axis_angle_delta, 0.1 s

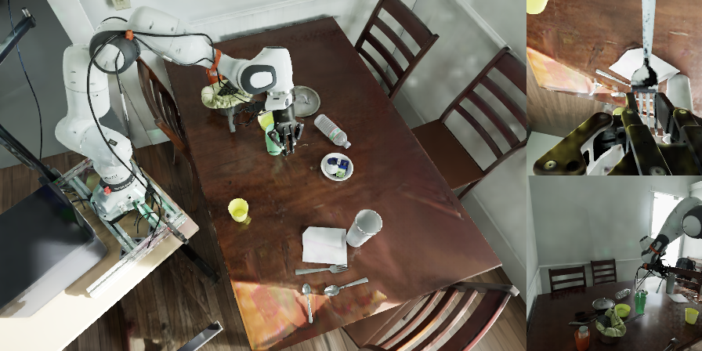R 464 -423 287, -30 -52 -80, 94 -30 -16, 25. Camera -47 -800 1296, 33 32 -89, 71 -71 1

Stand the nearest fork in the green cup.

position: 2.7 5.3 4.7; rotation: -0.78 0.17 -0.60 13.2; gripper: 0.0
